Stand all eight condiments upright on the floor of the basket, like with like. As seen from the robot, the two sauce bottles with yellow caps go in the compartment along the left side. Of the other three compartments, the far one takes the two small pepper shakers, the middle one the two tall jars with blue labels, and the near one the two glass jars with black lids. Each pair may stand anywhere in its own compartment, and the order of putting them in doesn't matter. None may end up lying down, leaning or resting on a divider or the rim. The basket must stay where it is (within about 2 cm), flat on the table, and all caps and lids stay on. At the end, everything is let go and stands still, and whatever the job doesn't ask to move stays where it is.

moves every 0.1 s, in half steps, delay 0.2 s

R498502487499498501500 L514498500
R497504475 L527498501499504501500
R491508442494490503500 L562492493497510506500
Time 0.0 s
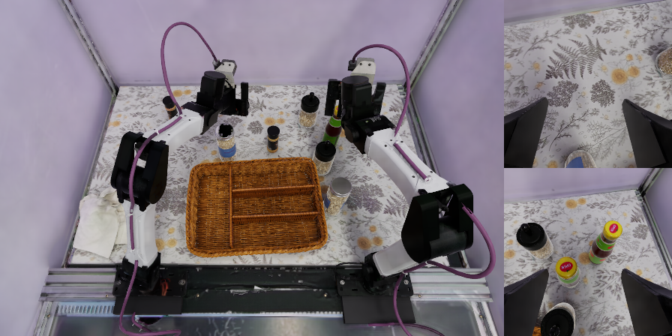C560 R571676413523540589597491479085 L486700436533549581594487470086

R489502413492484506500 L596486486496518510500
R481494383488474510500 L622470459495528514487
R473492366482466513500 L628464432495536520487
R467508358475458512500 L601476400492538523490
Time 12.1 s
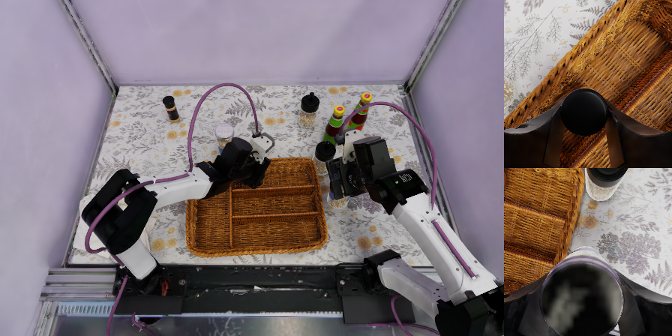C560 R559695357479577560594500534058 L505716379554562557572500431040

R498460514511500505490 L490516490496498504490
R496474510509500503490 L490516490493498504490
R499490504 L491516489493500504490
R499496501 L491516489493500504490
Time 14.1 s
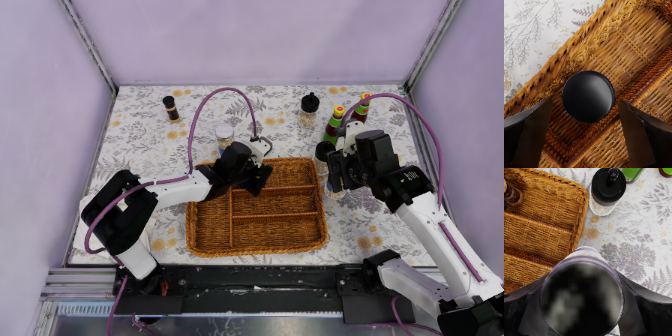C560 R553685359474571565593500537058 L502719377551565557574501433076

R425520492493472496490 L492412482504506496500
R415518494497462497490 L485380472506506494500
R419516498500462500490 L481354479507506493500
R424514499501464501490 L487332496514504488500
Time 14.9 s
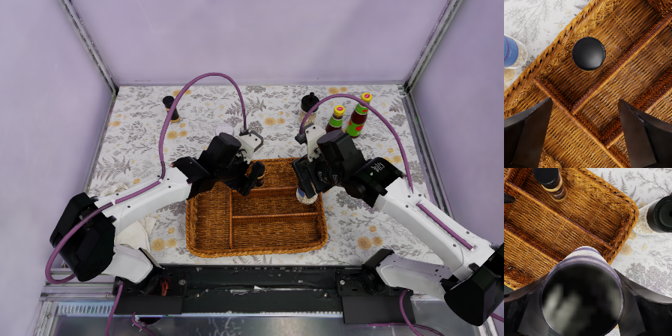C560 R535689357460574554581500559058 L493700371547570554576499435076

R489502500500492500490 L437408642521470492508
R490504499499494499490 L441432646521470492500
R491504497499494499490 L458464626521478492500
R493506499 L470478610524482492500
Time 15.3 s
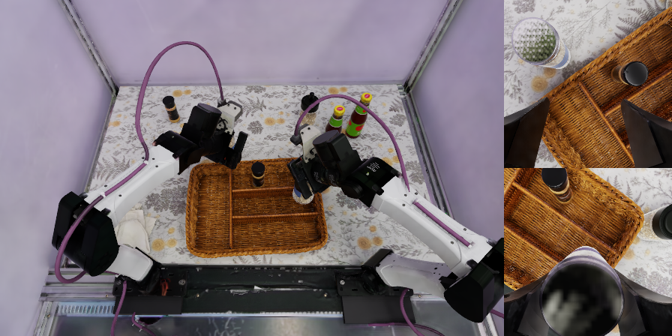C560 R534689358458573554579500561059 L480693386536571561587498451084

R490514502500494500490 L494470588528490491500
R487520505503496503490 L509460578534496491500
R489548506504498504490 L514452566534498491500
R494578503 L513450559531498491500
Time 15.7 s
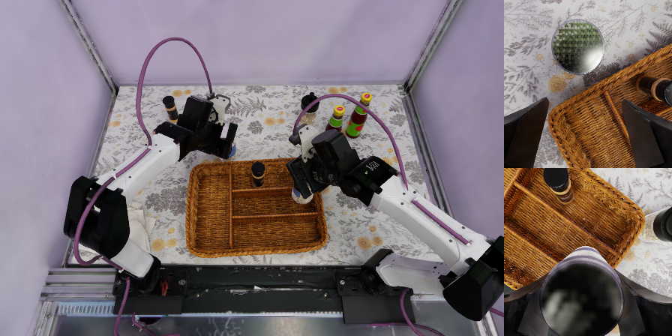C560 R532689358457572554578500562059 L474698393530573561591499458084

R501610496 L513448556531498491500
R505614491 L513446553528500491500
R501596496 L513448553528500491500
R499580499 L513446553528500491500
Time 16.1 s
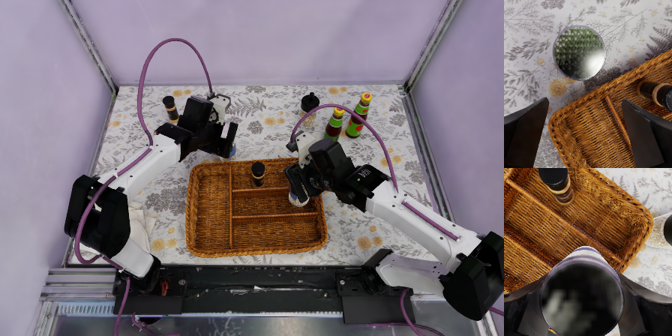C560 R532701358457573554578500563059 L474699394530572562591499458084

R500564497500500500490 L513448551527500492500
R504556493497500497490 L511452544524500492500
R505542491 L511458535520500494500
R508534488 L512462528515502495500
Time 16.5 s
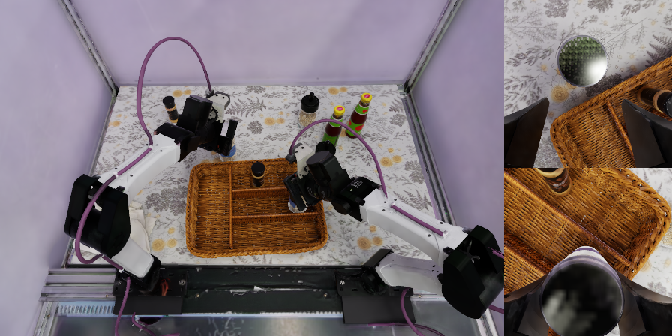C560 R532710358456572554578500563059 L475697397530569566591499459084

R510528487 L509470520511502497500
R511528486496500496490 L504484510507502498500
R514530486496500496490
R514530486494500494490 L498506496
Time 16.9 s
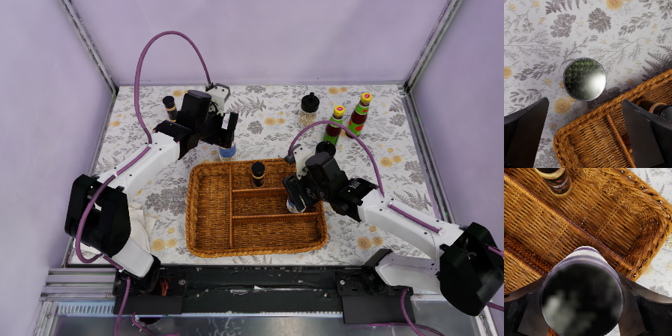C560 R531710359456571555578500563059 L476692401533562571591500458084

R512526487494500494490 L498508493
R512522487493500496490 L498508493
R512522487493500496490 L497508494
R512522487493500496490 L497508494
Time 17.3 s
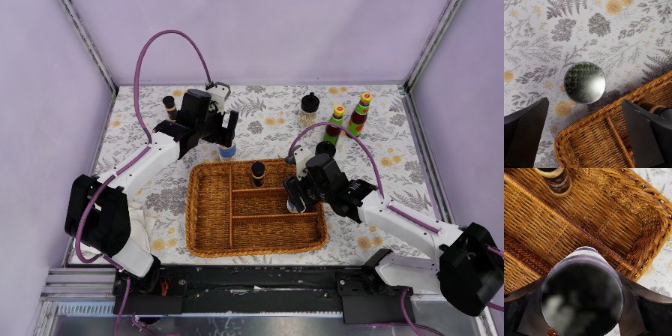C560 R531711359456571555578500563059 L476691401533562571591500458084

R511522488491500495490 L497508494
R511522488491500495490 L497508494
R511522488491500495490 L497508494
R511522488491500495490 L497508494
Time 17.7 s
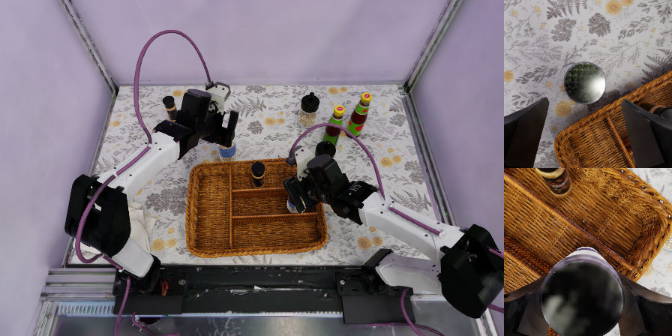C560 R531711359455570556578500563059 L476691401533562571591500458084

R511522488491500495490 L497508494
R511522488490500493490 L497508494
R510522487490500493490 L497506494
R510522487490500493490 L498502496
R511522488490500493490
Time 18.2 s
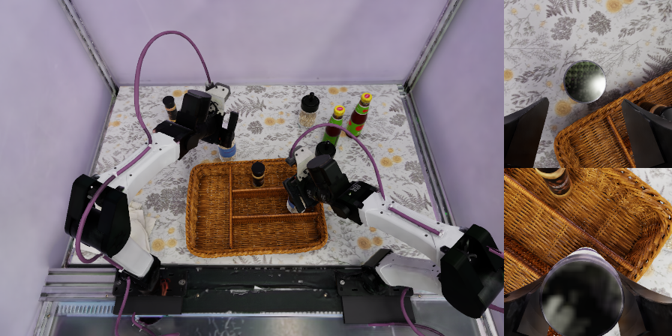C560 R531711359455570556578500563059 L476692401532563571591500458084

R511520488490500493490
R511520488490500493490
R510520487490500493490
R510514487490500493528 L502512504
R510508487490500493528 L504524510
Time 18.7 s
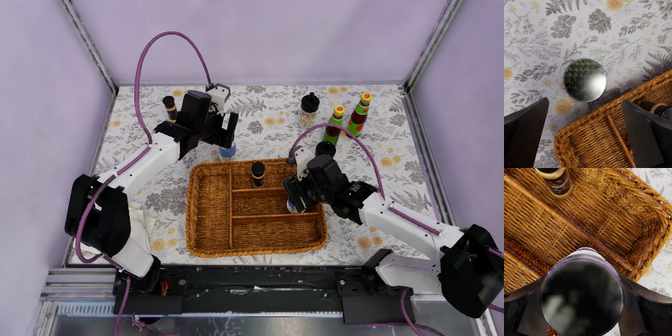C560 R531711359455570556578500563059 L476693401532563570591500458084

R510506487490500493526 L510558521
R510502490494500494500 L517584538
R511480488 L522598546
R514462486 L524594547
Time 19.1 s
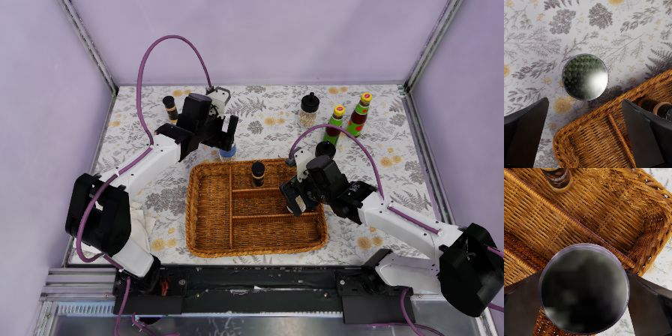C560 R532713357456572553577500563085 L476702401531566569591500458084

R525424474 L522556543510500496500
R532386469 L522524540514500494500
R531372477 L518500533514500494500
R533382479 L515494525511500494500
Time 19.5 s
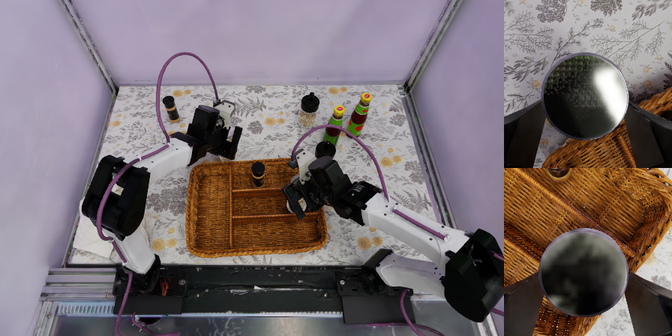C560 R534707355457573553577500563085 L477714404531567567591500458084

R538414492493512496500 L512498517507500496500
R544432506491524495500 L510502512
R546448536494544497500 L509504511503500497494
R548460562500564500500 L509504511503500497494
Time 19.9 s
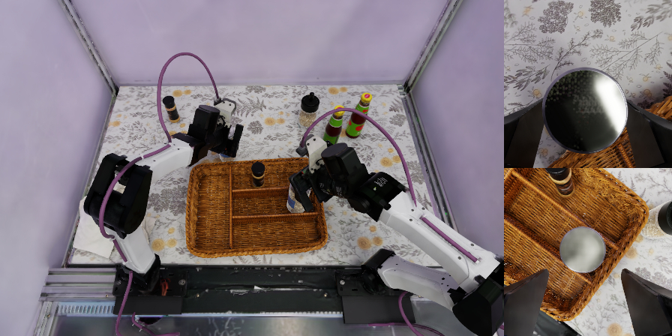C560 R537691354456571556578500562085 L478713406532564570591501458084

R553478584504582501500 L507504510501500499489
R553486592509594503500 L506500506501500499494
R551484601516602504500 L504496504501500499460
R548476606521606507500 L506492503503500497460
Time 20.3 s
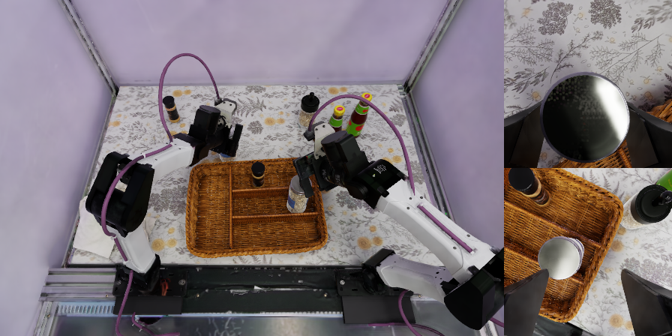C560 R542691362475574563592499538085 L478714407532564570591501458074

R547472611527606506500 L504480501501500499460
R548474606528602505500 L503468503501500499460
R549476596526590502500 L503434503501500499460
R547474587527580501500 L503398503501500499460
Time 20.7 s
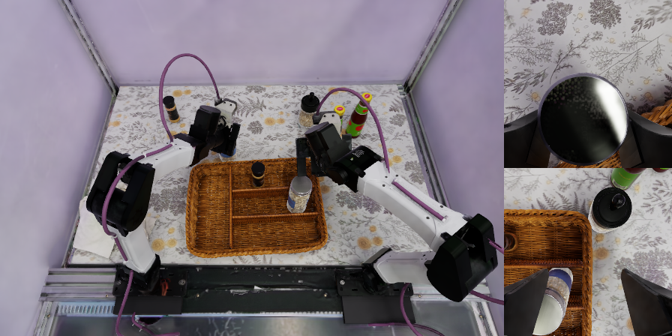C560 R547695378509571570600496491085 L478714407532564570591500458059

R543468568524562501500 L503362503
R537468551521548501500 L506332508510500496490
R529466533517532500500 L504334510514500494490
R525464523514524500500 L503352506515500493490
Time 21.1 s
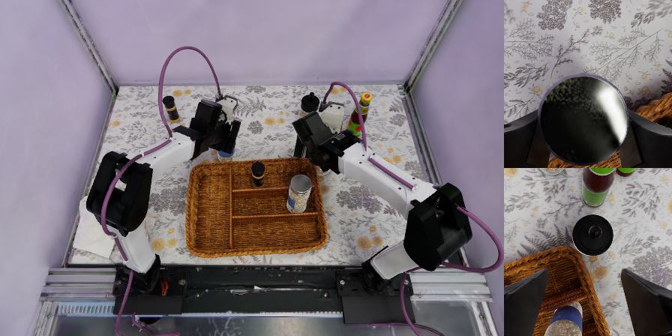C560 R550697386526567569595497468085 L478708406530569566591500458059

R520466516513518498500 L499390501514500494490
R520466514511516497500 L494422497511500494490
R519468512508514497500 L496434499511500494490
R519468512508512497500 L499430504514500494490
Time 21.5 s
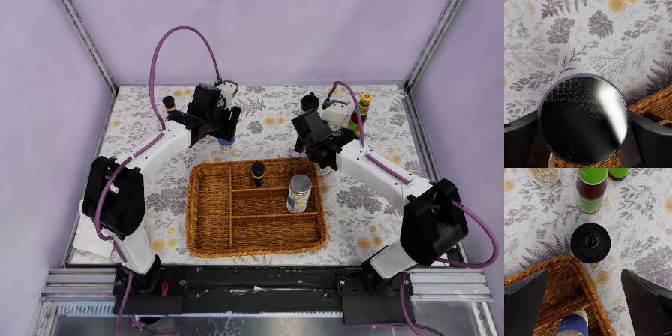C560 R551696387528566570593499464085 L479698407530569566591500458059

R516474510507510496500 L500426508517500494490
R516488501504508496500 L502426510518500492490
R511498497498504496500 L503426511518500492490
R507500496 L503436511515500493490
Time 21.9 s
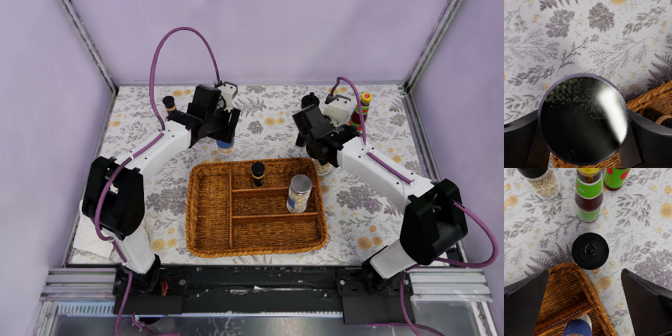C560 R553692389533562571591500459085 L479696406530569566591500458059

R503500497 L503458511511500494490
R499500499 L502490507
L501514501
L501520501
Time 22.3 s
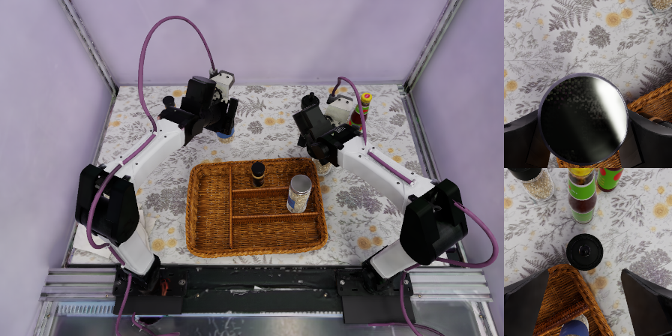C560 R554692389534563570591498458085 L479687407532562571591500459059

L503520500
L501520501
L501518501
L503518500
L503518500
L503518500
L501518499
L500516497
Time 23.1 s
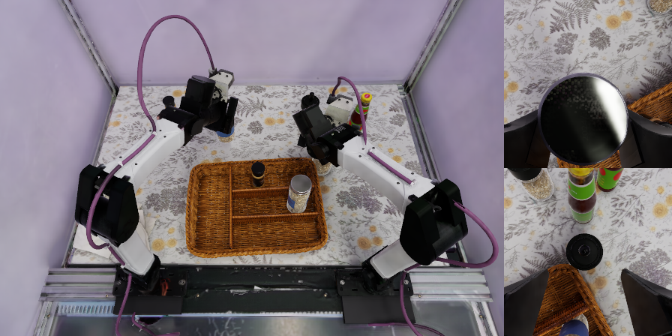C560 R554692389534563570591498458085 L479687408532562572591500459059

L498510496
hold
hold
hold
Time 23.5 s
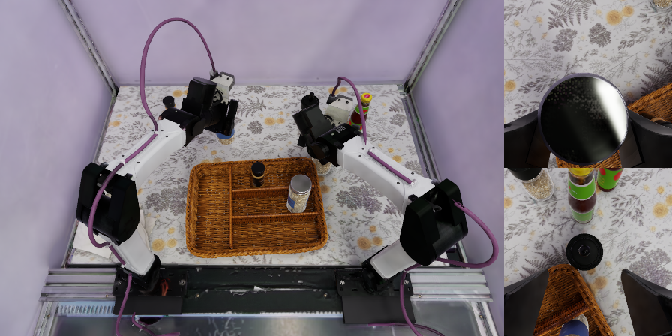C560 R554692389534563570591498458085 L479690407532563570591500459059

hold
R500518506 L503488491
R503534511 L505478486
R508574524 L507458460500502500490
R518616531 L508438436
R521634531 L497428395501510501490
R515626534 L488418362503518500490
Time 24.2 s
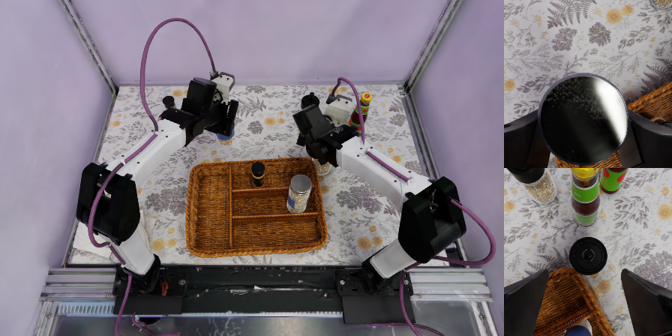C560 R554698392534562570590499457085 L479690406532565569591500458059

R505582532506496503500 L479444339503528500490
R501550528509496505500 L477478329499534501490
R499524518509498505500 L507520336496542504490
R500514508506498503500 L537544342493546507490
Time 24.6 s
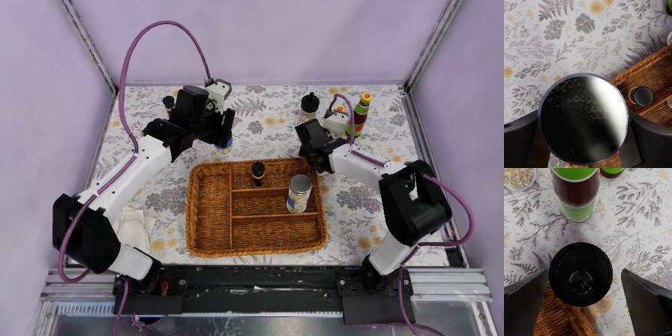C560 R557715395535564569590497457085 L477678386540560569586499450059

R503514500 L569550364493546507490
R507518493 L585546382496544504490
R507520490 L581532412500534503490
R508520488 L572522436503522500490
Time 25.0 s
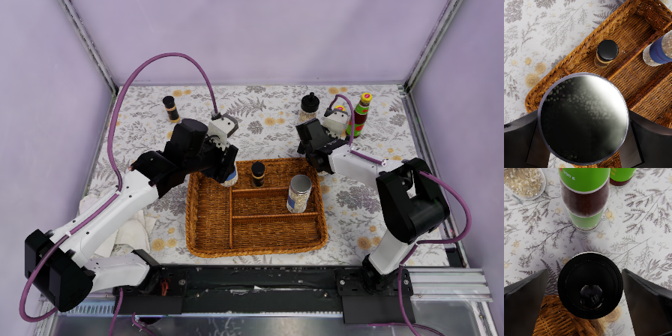C560 R556714398533562571590501457085 L486686363554564555572499431059

R508518488496498499494 L551504466506510497490
R506510494499498499494 L538498486506502497490
R501502499500500500460 L520500499
R499498501500500500460 L507504504
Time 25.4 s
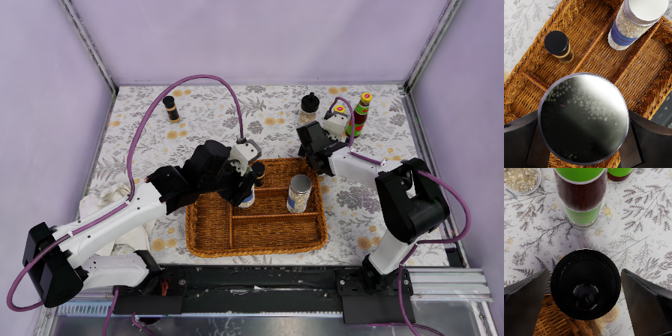C560 R557717396533563570591499458080 L496689353562563547561500421059

R499484501501500501460 L502502504501494501490
R499472501501500501460
R499436501501500501460
R499400501501500501460
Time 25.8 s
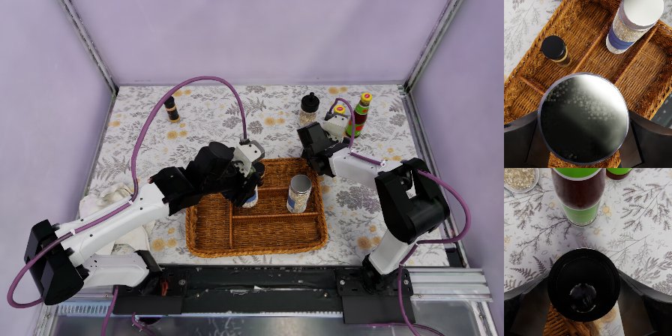C560 R557717396533563570591499458066 L497689354561563548562500422059

R499366501 L506508503501498499490
R500336508509502503490 L509514508504498496490
R502348510513502504490 L509544508504498496490
R503376506511502503490 L507568507
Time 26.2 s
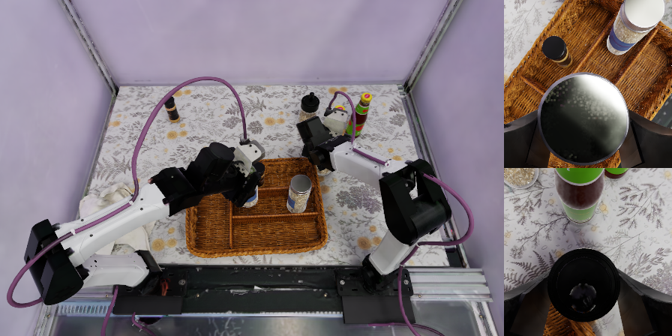C560 R556708396533566568591496459066 L497690354561562549563500422059

R507422496506502500490 L504586504
R508450494 L506588506
R507454498506504500490 L507570507504500496490
R503450506511504503490 L512554508504500493490
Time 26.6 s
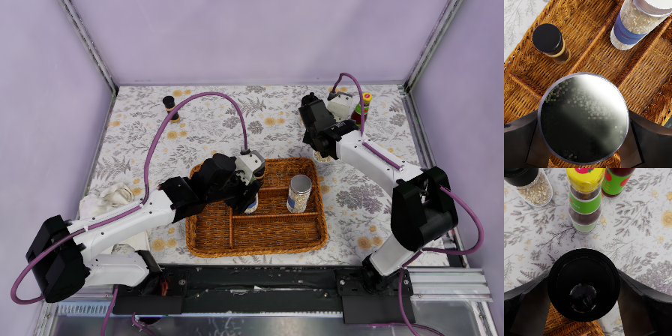C560 R557699395533566567591495459066 L496706354559565549564501423059

R500448511513502504490 L513532507504502493490
R498446514516502504490 L507524504504500496490
R499450513516502504490 L506512503
R500460508513502504490 L501512499
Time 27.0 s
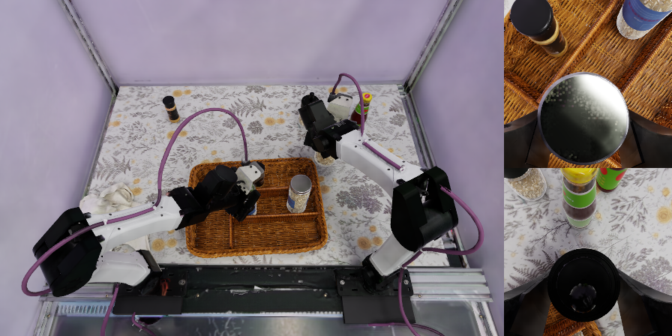C560 R557698395533566567591495459066 L497712354560563550564500423059

R503474506508502500490 L497512497
R503488503 L496512496
R503500503 L496512496
R504504501 L494512494
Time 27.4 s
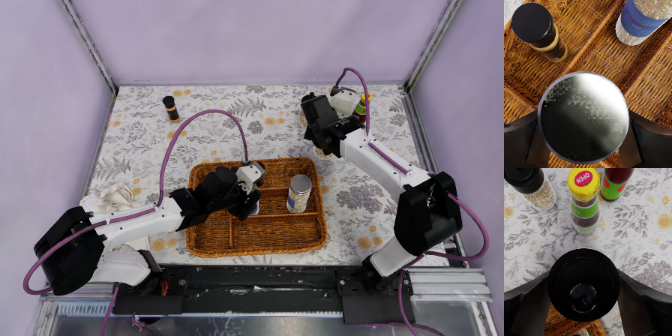C560 R556692396532563571591500459066 L497712355560562550564501423059

R503504500 L494512494
R501506501 L494512494
R500506500 L494512494
R500506500 L494512494
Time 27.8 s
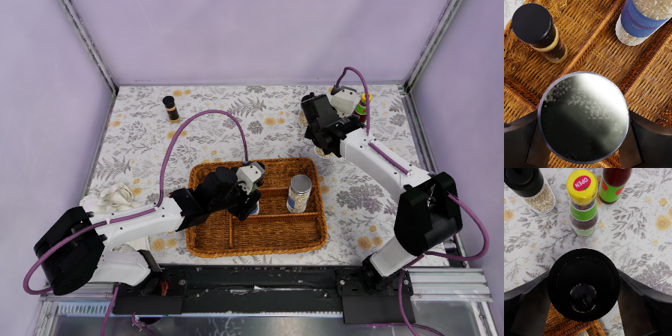C560 R557692397533563571591499458066 L498712355560561551564501423059

R500506500 L494512494
R500506500 L494512494
R500506500 L494512494
R497506500 L494512494
R499506501 L494512494
R500506500 L494512494
R500506500 L494512494
R500506500 L493512496
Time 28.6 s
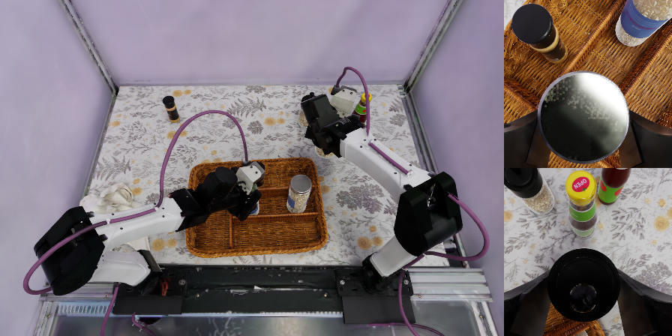C560 R557692397534563570591498458066 L498712355561561551564501423059

R497506500 L493510496
R500506500 L493510496
R500504500 L493512496
L493510496
L493510496
L493510496
L493510496
R503494489 L494504497496500504527
R507486479 L494496497496500504527
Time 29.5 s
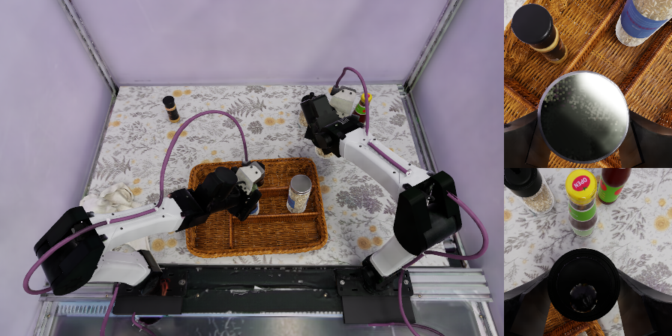C560 R557693397534563570591498458066 L498712355561561551564501423059

R517464450499496501490 L494496497496500504525
R528442421499494501490 L503480500
R525412386499480501490 L504456501505502491500
R515396368499468501490 L500440497508502488500
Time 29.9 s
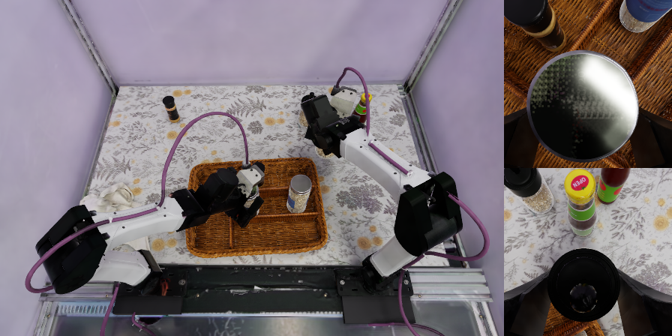C560 R558690394533562571591498458066 L495716353556567548564501423085

R494408356494454500490 L477412484510502487500
R479434351489444497490 L460388470511502486500
R481454355484436493490 L443390482510502487500
R488458359483432492490 L434406500507504490500
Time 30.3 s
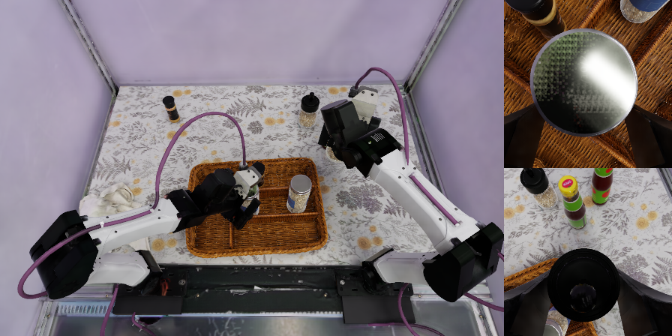C560 R560671376521557579596503473066 L491711350557567548564501423085

R485472362484432493490 L428436544504500496500
R471482362487430496490 L428446575506498497500
R446510368489428497490 L435446609511494494495
R430536376490428499490 L438444632515492493495
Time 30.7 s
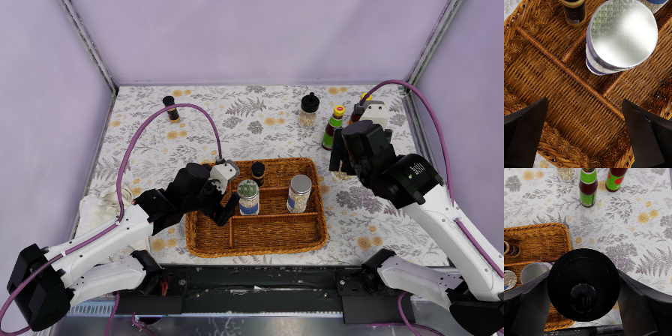C560 R559665357499559581600499502066 L476706353553569550570498429085

R421572394489430497490 L443444647520488491489
R418600409489436495490 L445440657524482489492
R419610440490444496490 L449432667529478489494
R409608463493448502490 L448426674532472492500
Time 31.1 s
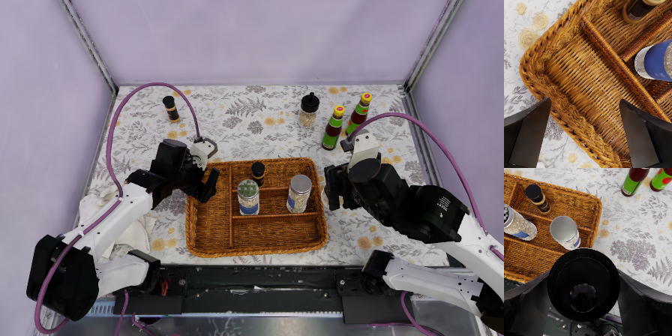C560 R549671339470560574592498539066 L462709370543573553581495441074

R411586487496456510490 L445424680534468493500
R412568499498460514490 L438426681534462496500
R425538503500468517490 L431428683532456498500
R435520504500474517490 L425430683531452499500
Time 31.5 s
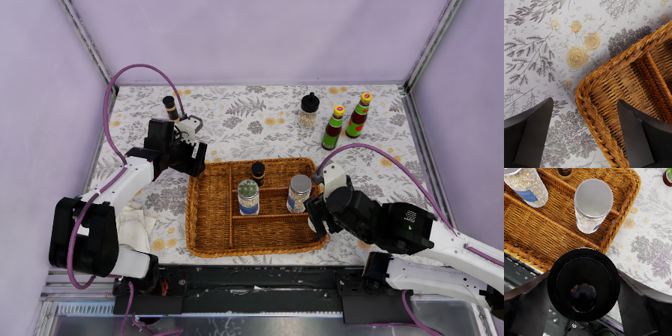C560 R540690335460566564582494557066 L452710390533573560589496456073

R451504503500480514490 L421430684531452499500
R462498500499484513490 L416430685531450499500
R473496496497488511490 L413430679530454501500
R479498493497490509490 L414432675527456501500
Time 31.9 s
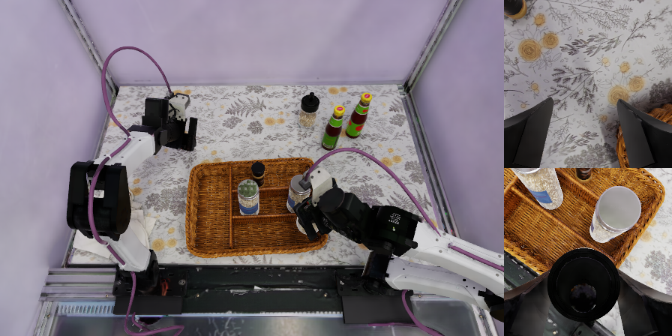C560 R534692336453563562578496563066 L442712412517572567597498477073

R481500491496492507490 L427430649527464501500
R483502492494492506490 L437434622524472501500
R480508495497492509490 L451438586518480501500
R480516498499494510490 L461438573518484501500
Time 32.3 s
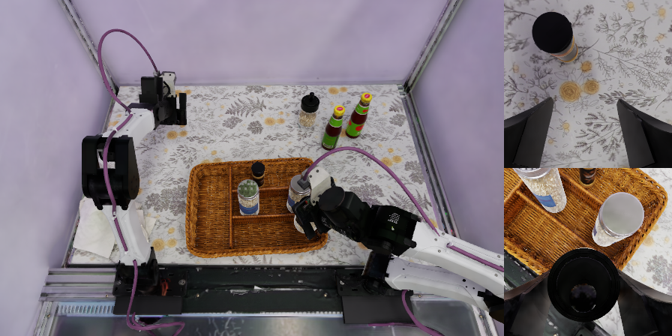C560 R533692336451562561577498564066 L431712433503569572600500495073

R484542502502498507490 L472436556518488501500
R489562503502498507490 L480438542518492501500
R492578503 L484436532518496501500
R492580503502500507490 L487434531518496501500
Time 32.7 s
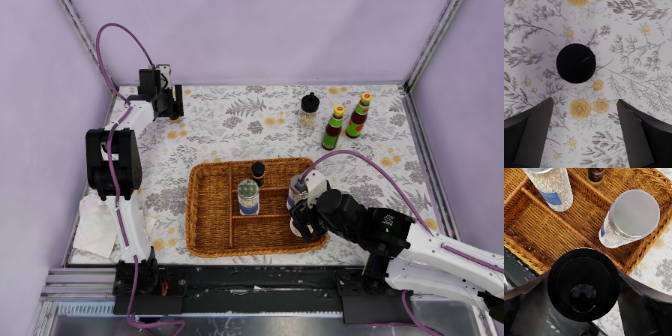C560 R532700336449563559575499566066 L428712439500569572600500501073

R489562503503500508490 L487434534518498501500
R486546506504500510490 L487434534518498501500
R487532505504500507490 L487438531518498501500
R492524503502502504490 L492458520513498501500
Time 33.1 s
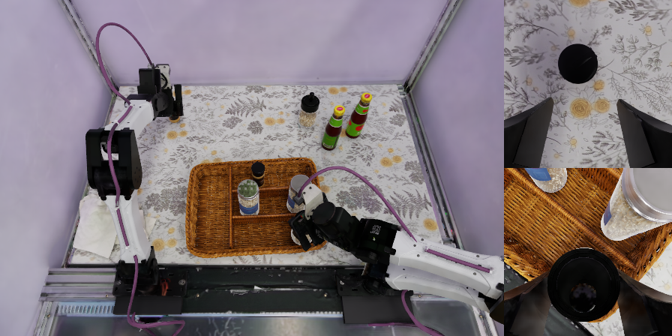C560 R533714335450565558575499566066 L427709440499568574600500501073

R496514502 L497478509507500501500
R503510500 L502482507506500500500
R504512498 L503482506506500500500
R506512497 L503484506506500500500
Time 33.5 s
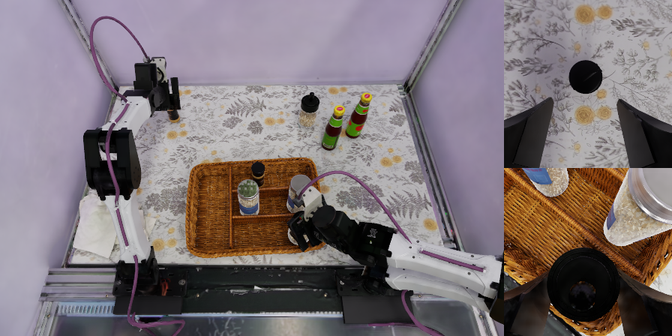C560 R531715336447561559575500566066 L426706442498566576600500502073

R506512497 L502486504
R507512498 L503488503
R507512498 L503490500
R507510496 L503492500
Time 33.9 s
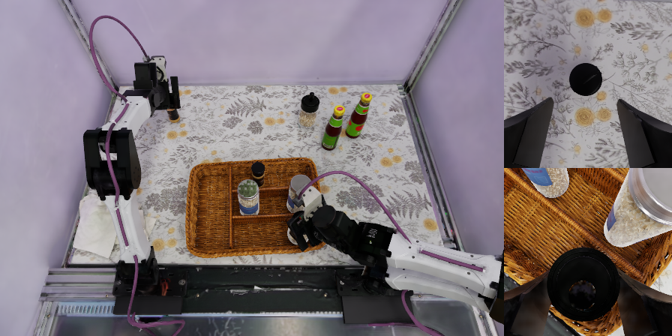C560 R531715336447561559575501566066 L426706443498564577600500502073

R508510497 L503492500
R508510497 L503492500
R507510496 L503492500
R507510496 L501492499
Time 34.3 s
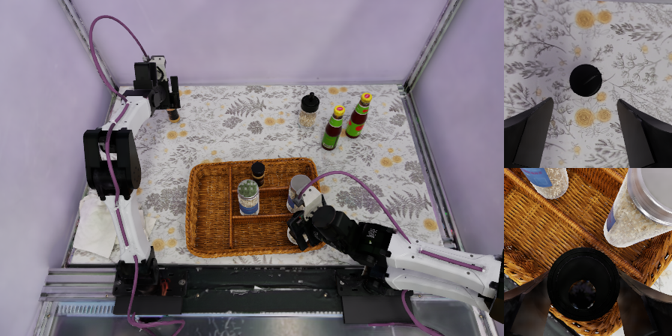C560 R531715336447560560575501566066 L426705443498564577600500503073

R507510496 L501492499
R507510496 L501492499
R507510496 L501494499
R507510496
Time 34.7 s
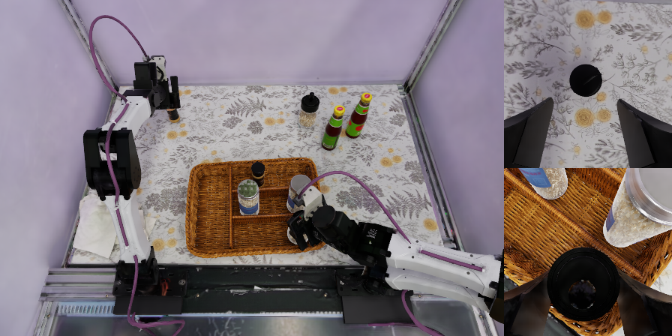C560 R531715336447560560576501565066 L426705443498564577600500503073

R507510496
R507510496
R507510496 L500504500
R507510496
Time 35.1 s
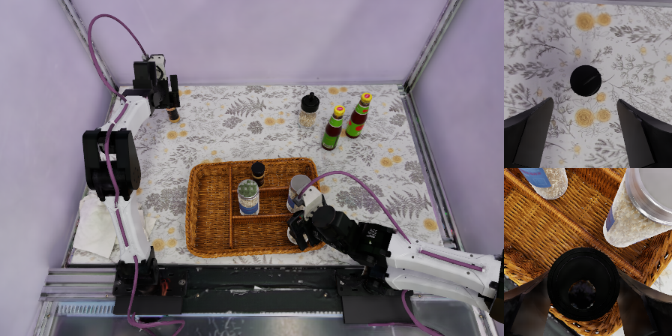C560 R531715336447560560576501565066 L426704443498563577600500503073

R507510496 L499504499
R506510497 L499504499
R506508497 L500504500
R506508497
R506508497 L501504499
R506502497498498496521
R506494497498498496521
R510480490498498496519 L499504499
R503450491
R504400487506498511500
